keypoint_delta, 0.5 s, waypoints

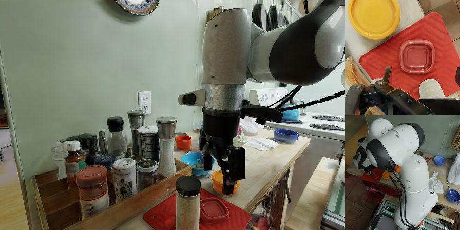R 101 221 343, 0 100 0, 25 0 -97, 88. Camera 303, 0 19 98, 100 -1 0

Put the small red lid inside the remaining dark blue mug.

R497569500501499496499499505
